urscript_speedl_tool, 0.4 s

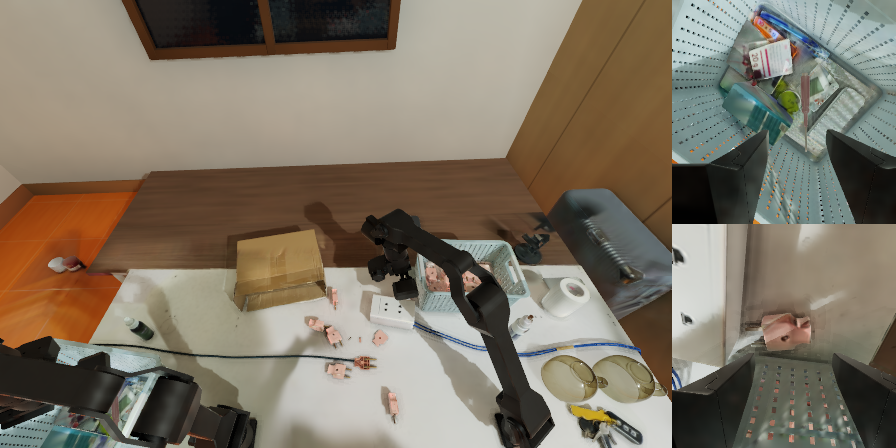R 177 756 436, 28 96 -5, -3 6 100, 53. L -527 606 108, -20 98 2, 87 17 46, 40. Camera 817, -3 75 66, 100 3 0

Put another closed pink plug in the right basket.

speedl(in_tool([0.007, -0.010, 0.050, -0.12, -0.28, -0.23]), a=5) # right
rq_move(95) # right
speedl(in_tool([0.000, 0.000, 0.000, 0.00, 0.00, 0.00]), a=5) # left
rq_move(137) # left
